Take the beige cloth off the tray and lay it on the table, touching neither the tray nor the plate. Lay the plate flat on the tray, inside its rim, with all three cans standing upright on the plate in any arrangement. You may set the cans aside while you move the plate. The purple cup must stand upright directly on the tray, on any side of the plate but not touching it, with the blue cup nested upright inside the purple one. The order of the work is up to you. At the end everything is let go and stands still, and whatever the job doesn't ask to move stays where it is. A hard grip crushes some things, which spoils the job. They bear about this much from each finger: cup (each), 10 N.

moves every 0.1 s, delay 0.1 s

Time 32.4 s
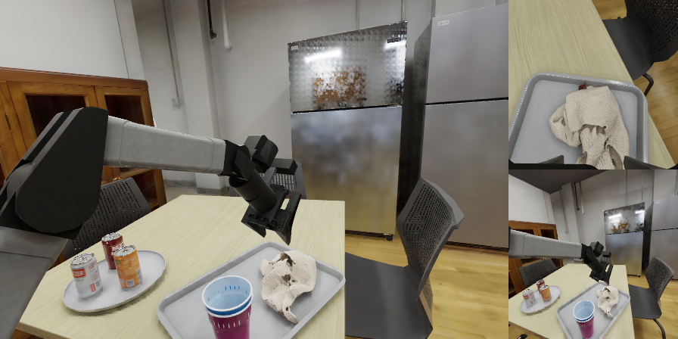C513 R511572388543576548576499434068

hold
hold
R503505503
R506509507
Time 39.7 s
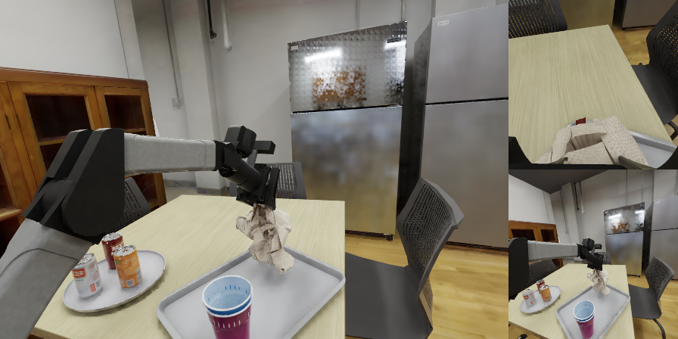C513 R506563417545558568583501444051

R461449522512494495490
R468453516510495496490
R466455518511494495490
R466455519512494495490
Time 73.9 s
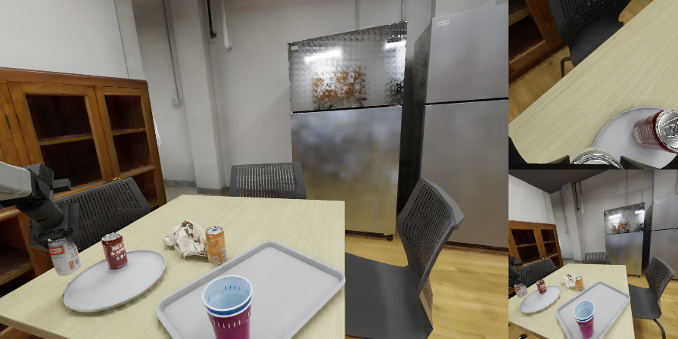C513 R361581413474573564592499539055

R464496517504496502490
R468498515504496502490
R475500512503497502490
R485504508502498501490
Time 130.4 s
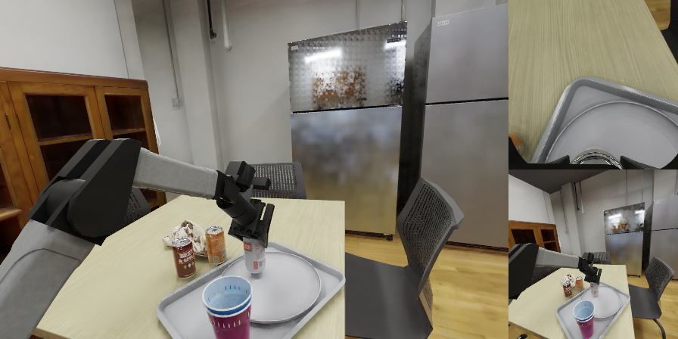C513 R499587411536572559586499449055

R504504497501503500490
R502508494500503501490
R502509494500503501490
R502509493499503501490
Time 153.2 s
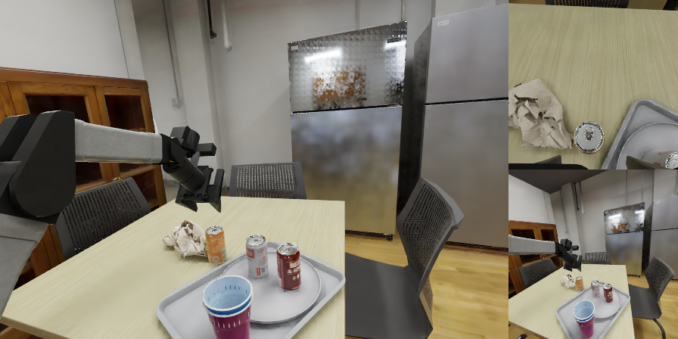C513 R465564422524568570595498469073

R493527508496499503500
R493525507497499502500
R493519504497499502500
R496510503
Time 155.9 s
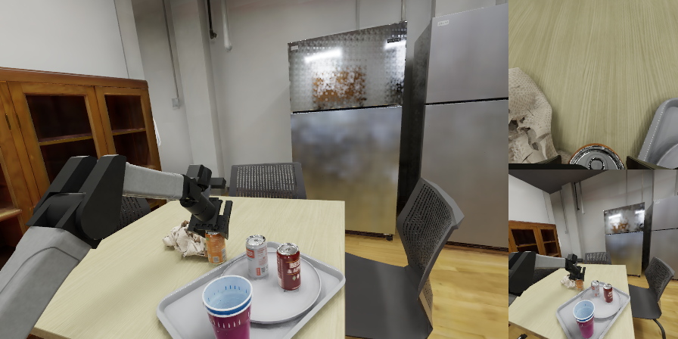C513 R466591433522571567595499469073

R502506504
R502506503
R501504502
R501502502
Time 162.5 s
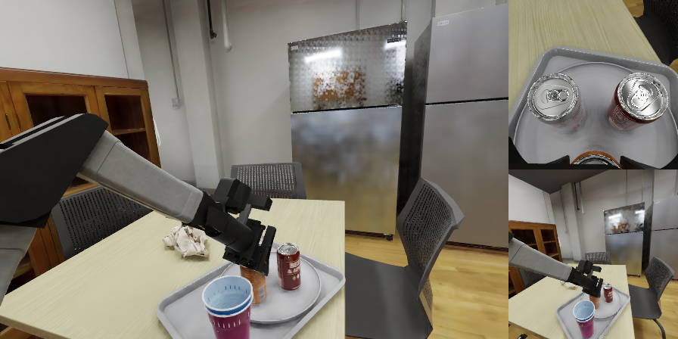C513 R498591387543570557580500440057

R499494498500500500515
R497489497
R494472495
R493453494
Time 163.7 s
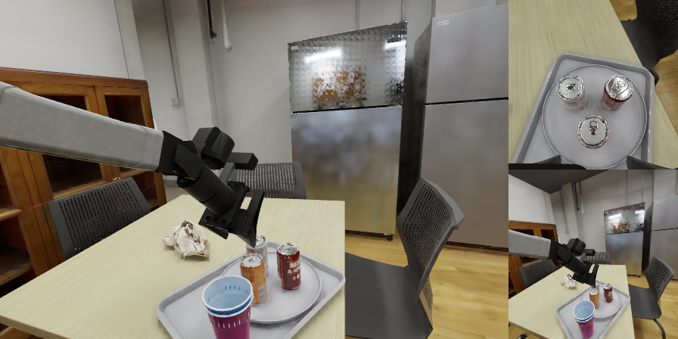C513 R489562375542573554580499440074

R477462470
R483476478
R487485484
R492490491
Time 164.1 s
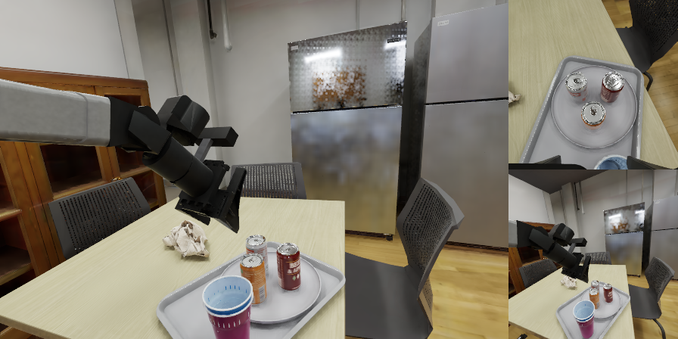C513 R483551367543571556580499440074

R494494494
R495494496
R495494496
R495494496
R495494496
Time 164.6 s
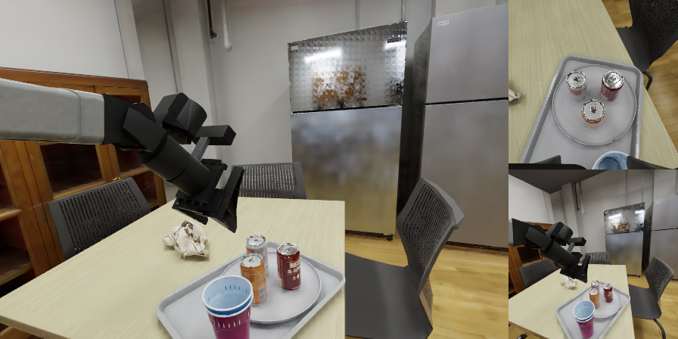C513 R482550366543571556580499440074

R496494498
R497496499
R498499500
hold
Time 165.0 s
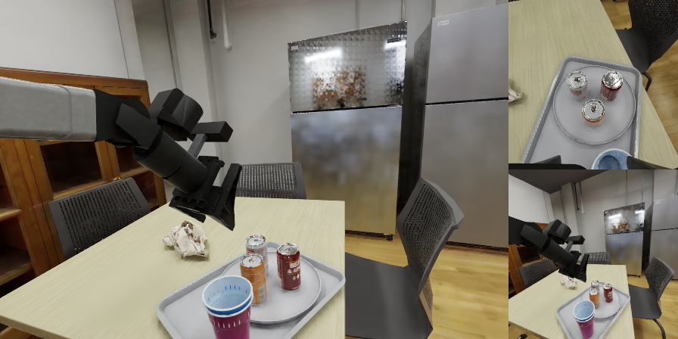C513 R482548365543570557580499440074

hold
hold
hold
hold
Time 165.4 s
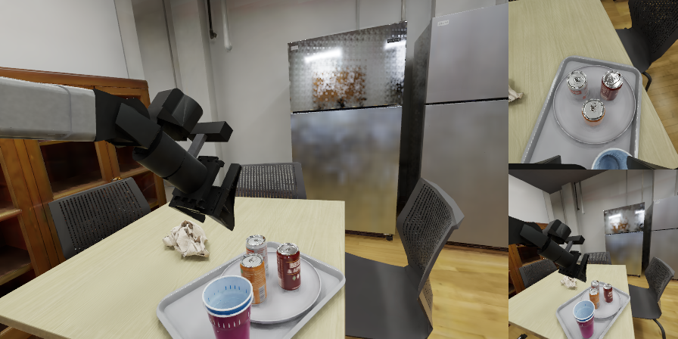C513 R482548365543570557580499440074

hold
hold
hold
hold
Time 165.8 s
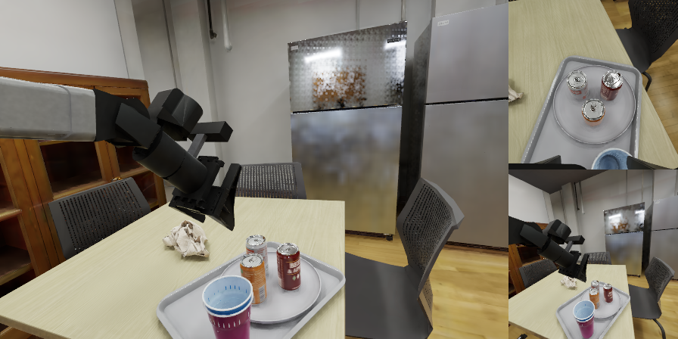C513 R482548365543570557580499440074

hold
hold
hold
hold
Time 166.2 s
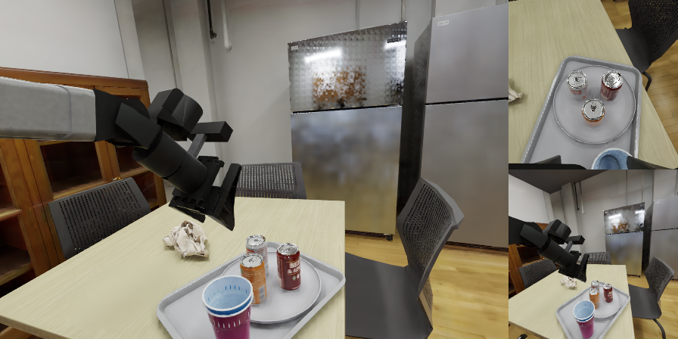C513 R482548365543570557580499440074

done
